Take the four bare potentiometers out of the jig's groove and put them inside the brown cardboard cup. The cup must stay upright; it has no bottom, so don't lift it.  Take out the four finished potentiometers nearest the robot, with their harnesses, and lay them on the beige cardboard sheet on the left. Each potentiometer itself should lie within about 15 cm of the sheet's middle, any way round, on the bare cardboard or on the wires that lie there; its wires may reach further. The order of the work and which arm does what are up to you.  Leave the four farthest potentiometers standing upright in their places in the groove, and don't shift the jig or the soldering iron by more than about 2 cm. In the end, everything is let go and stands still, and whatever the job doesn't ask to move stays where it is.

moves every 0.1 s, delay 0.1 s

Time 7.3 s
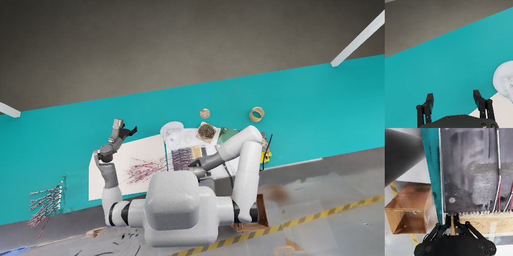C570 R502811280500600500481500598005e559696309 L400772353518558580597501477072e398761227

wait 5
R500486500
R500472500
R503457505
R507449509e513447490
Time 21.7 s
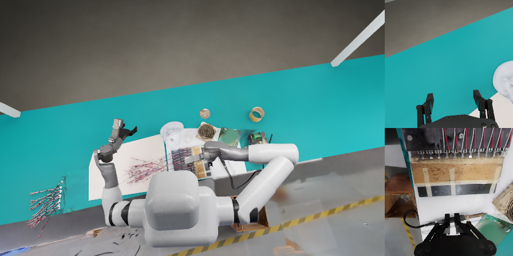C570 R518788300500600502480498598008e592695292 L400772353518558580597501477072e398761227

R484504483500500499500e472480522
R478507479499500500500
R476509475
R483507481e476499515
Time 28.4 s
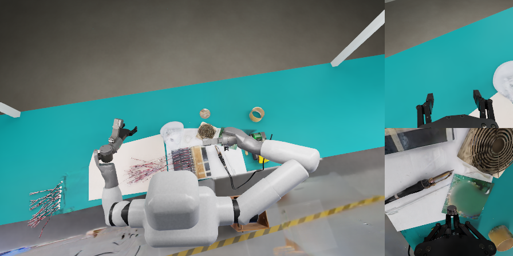C570 R546785327505599516494485599005e598674282 L400772353518558580597501477072e398761227

R530499525503503499496
R520499516e512515490
R520499516502502499496e513520489
R522501518502503500496
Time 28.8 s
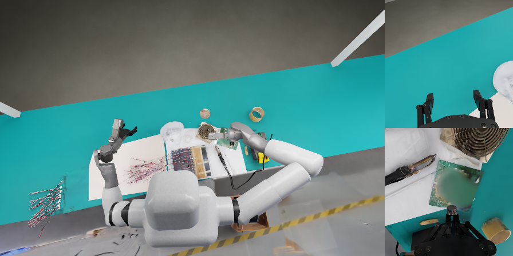C570 R555784336507598519496481598005e601676279 L400772353518558580597501477072e398761227

R527500523502503500496
R519499515
R521500515502503499496e507515494
R524499520503503499496e508519494
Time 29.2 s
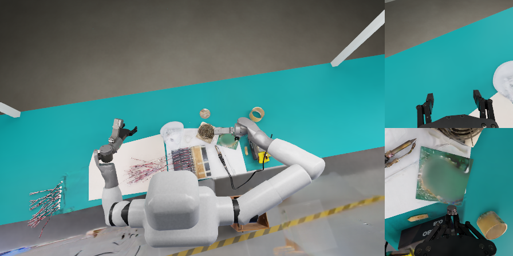C570 R563784344507597521499479598005e603679277 L400772353518558580597501477072e398761227

R527501522502504500496
R518501515
R519500516502502499496
R523499521502502499496e501509501
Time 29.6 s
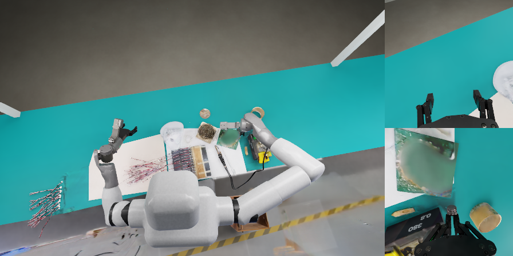C570 R572784352509597524503476597005e605683276 L400772353518558580597501477072e398761227

R528499524503502499496e500510502
R518501515
R519500515501502499496
R523499521502502499496
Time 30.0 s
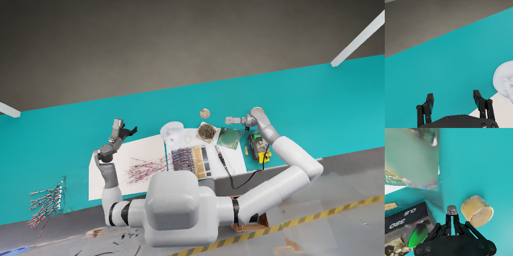C570 R581784360510596527505472596005e604686277 L400772353518558580597501477072e398761227

R527499524503503499496
R518500515
R518500516502502500496
R522500521502502500496
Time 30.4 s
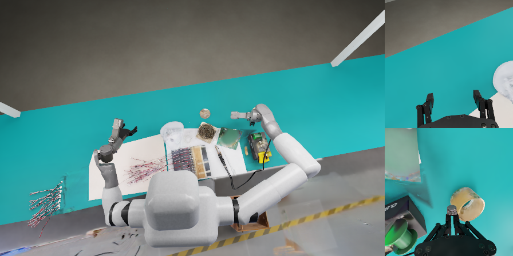C570 R590783369512595530508469595005e603687280 L400772353518558580597501477072e398761227

R528499524502503499496
R518500516e496508507
R517503515502501499496e496510507
R517506517502501500496
